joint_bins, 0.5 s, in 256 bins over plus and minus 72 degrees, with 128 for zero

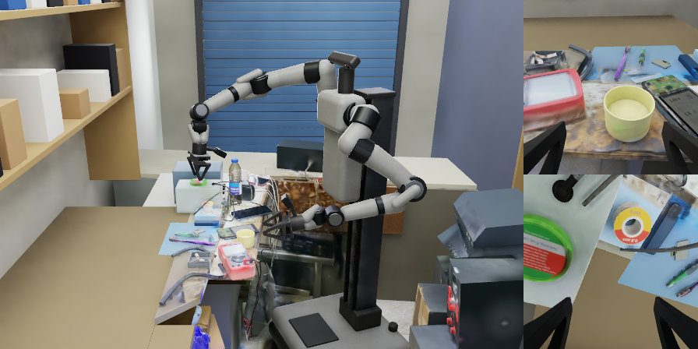R joints -75 31 -75 -55 -64 -63 -24, 508 -212 178, 10 3 -99, -5 100 3, 67. L joints 50 43 -1 -139 12 -3 -1, 350 135 78, 92 -35 -18, -36 -93 -2, 77. Camera 920 1636 866, -33 -88 -34, -94 35 0

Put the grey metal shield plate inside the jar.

129 122 126 119 124 139 127 143 138 149 157 121 158 127 123 246
